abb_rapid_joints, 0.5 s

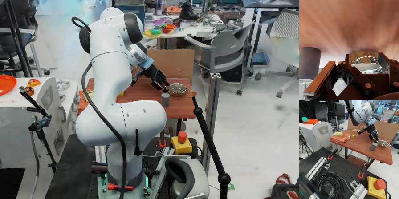R joints 21 50 -23 -92 -33 123 125, 643 -129 27, -12 -69 -71, 99 -16 -1, 61. Camera -554 -116 845, 80 6 -60, 7 -100 0
MoveAbsJ [20.9,50.4,-22.9,-91.6,-32.6,122.5,124.9], vmax, fine, tool0;
g_MoveTo 60.9;

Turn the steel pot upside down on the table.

MoveAbsJ [26.5,59.1,-26.9,-84.4,-36.5,114.1,129.6], vmax, fine, tool0;
g_MoveTo 60.8;
